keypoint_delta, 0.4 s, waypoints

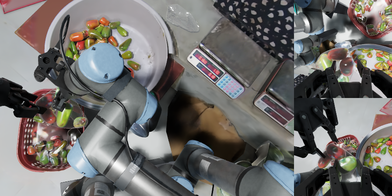R -206 639 126, -52 85 -3, 33 23 92, 48. L -270 637 92, 43 90 -9, -64 37 67, 55. Camera 1290, 9 98 18, 100 -9 0

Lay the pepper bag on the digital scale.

R500500500513509537487491463 L489478503497501502502498496
